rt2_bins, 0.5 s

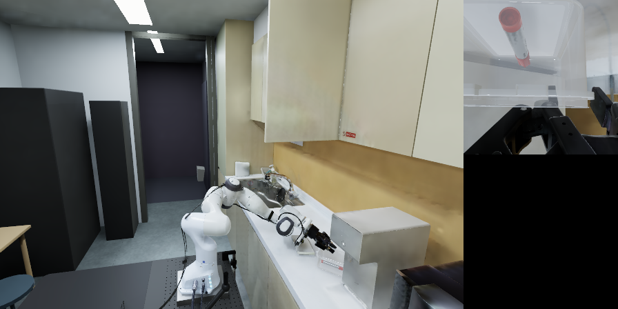R 692 -90 74, 59 -65 -48, 74 67 0, 39. Camera -98 -1107 863, 20 96 -21, 98 -21 0

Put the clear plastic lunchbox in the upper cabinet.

0 128 128 128 128 127 128 175
